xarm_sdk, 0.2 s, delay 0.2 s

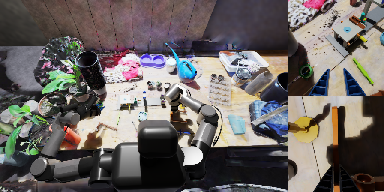R 433 -242 26, -3 -22 -98, -99 13 0, 8. L 410 311 171, 60 -48 -64, -63 -78 0, 23. Camera -89 27 1154, 51 -2 -86, -3 -100 1
right.set_servo_cartesian([432.6, -242.0, 25.9, -179.9, -12.8, -97.4])
right.set_gripper_position(67)
left.set_servo_cartesian([409.7, 310.6, 171.0, -179.6, -50.0, -39.0])
left.set_gripper_position(196)

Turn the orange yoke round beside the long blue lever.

right.set_servo_cartesian([434.6, -241.9, 63.9, -179.5, -12.7, -97.5])
right.set_gripper_position(0)
left.set_servo_cartesian([409.7, 310.5, 171.1, -179.6, -50.0, -39.0])
